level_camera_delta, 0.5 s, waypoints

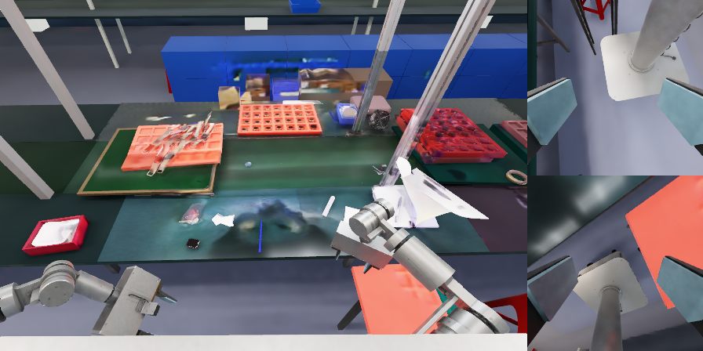R 279 762 348, 0 100 1, 87 0 -48, 82. L -270 755 185, 57 82 -10, -17 0 -99, 82. Base. Camera 876, 0 73 69, 100 0 0

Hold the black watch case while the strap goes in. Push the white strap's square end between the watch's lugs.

R500500500500500500500 L500500500 B525500500
